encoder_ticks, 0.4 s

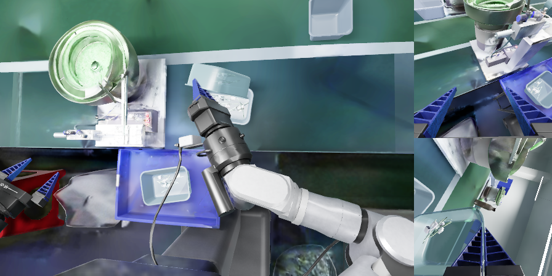R joints -38 -56 57 -129 15 49 -126, 461 -47 238, 80 50 -34, 10 44 89, 5. L joints 53 42 44 -124 109 49 146, 235 419 199, 75 -30 -59, -36 -93 2, 103. Camera 304 -203 853, 4 20 -98, 2 -98 -20
1620,1415,2692,575,2219,2601,617,5,2648,2525,2552,635,3285,2610,3704,103

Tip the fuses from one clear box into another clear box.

1683,1448,2731,568,2388,2610,591,0,2648,2525,2552,635,3285,2610,3704,103
